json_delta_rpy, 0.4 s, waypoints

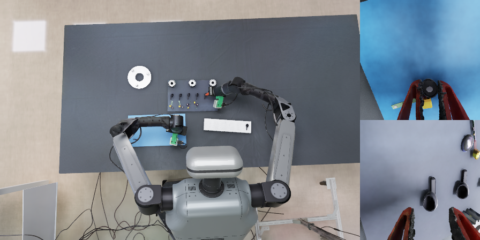R 501 -69 47, 1 49 -87, 2 87 49, 27. L 302 126 16, -9 3 -100, 25 97 0, 13. Camera 170 116 1482, 13 -1 -99, -4 -100 0

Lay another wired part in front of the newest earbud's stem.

{"right": {"position": {"x": -30.4, "y": -36.6, "z": 11.6}, "rotation": {"roll": -4.4, "pitch": 0.3, "yaw": -0.7}}, "left": {"position": {"x": 19.4, "y": -21.0, "z": 30.9}, "rotation": {"roll": -1.1, "pitch": -1.9, "yaw": 13.0}, "grip": 0.00}}
